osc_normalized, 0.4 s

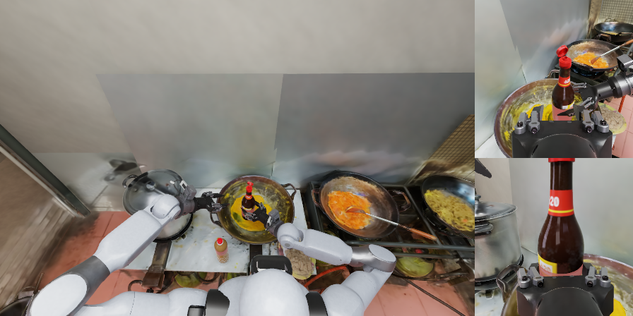R 505 44 391, 73 59 -35, 63 -78 0, 70. L 440 146 541, 47 -67 -57, -82 -57 0, 55. Camera -83 59 1382, 68 3 -73, 2 -100 -2

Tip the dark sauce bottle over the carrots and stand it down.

[0.102, -0.335, 0.031, 0.024, -0.014, -0.187, 0.36, -0.002, -0.005, -0.008, 0.003, 0.004, 0.000, -0.24]
